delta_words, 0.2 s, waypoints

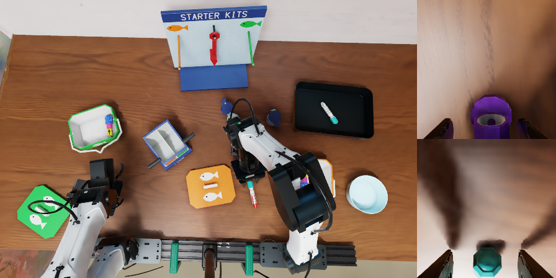R 133 856 71, 13 86 -49, 97 0 25, 39. L -330 841 27, -34 94 6, 22 1 98, 42. Camera 874, 0 97 25, 100 0 0

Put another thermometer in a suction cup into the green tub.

R right 0 tipaway 0 close 1 L right 1 down 1 away 1 tipaway 1 open 1
